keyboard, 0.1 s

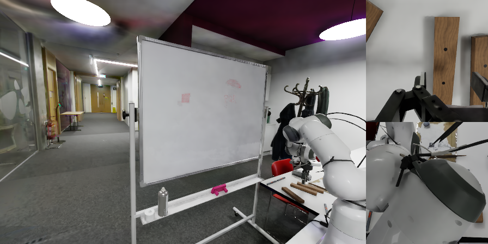R 995 596 1099, 0 100 -1, 76 1 65, 66. Camera 665, 1 13 99, 100 -4 0

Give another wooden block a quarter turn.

> d1 f2 x1
